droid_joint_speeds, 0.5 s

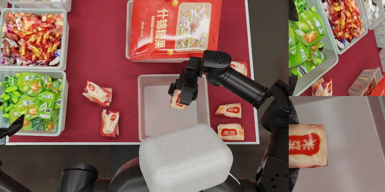R joints -56 -33 81 -79 19 -29 80, 334 -107 19, -30 7 -95, 27 96 -1, 74. L joints 22 23 68 -111 -5 29 -93, 262 567 234, 71 -36 -61, -47 -88 -3, 92. Camera 151 67 1124, 17 0 -99, 0 -100 0

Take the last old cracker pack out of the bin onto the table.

[-0.02, -0.69, -0.38, -1.00, -0.44, 0.97, 0.23, 0.25, 0.00, 0.00, 0.00, 0.00, 0.00, 0.00, 0.00, 0.00]
